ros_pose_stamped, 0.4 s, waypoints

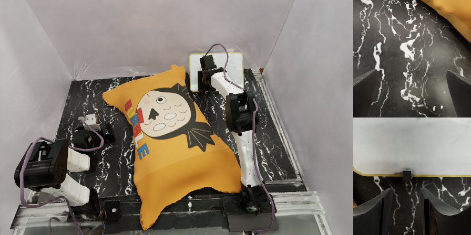R 584 -200 61, 62 -1 -79, -2 -100 0, 37. L 352 312 51, 95 -3 -32, 0 -100 8, 89. Camera -166 -36 882, 57 0 -82, -4 -100 -3
right_pose: {position: {x: 0.5838, y: -0.2001, z: 0.0612}, orientation: {x: 0.945, y: -0.010, z: 0.327, w: 0.004}}
right_gripper: {position: 0.0366}
left_pose: {position: {x: 0.3523, y: 0.3123, z: 0.0510}, orientation: {x: 0.812, y: 0.022, z: 0.583, w: 0.035}}
left_gripper: {position: 0.0894}

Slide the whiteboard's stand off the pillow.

right_pose: {position: {x: 0.5888, y: -0.2004, z: 0.0562}, orientation: {x: 0.945, y: -0.010, z: 0.326, w: 0.006}}
right_gripper: {position: 0.0360}
left_pose: {position: {x: 0.3524, y: 0.3123, z: 0.0511}, orientation: {x: 0.812, y: 0.022, z: 0.583, w: 0.035}}
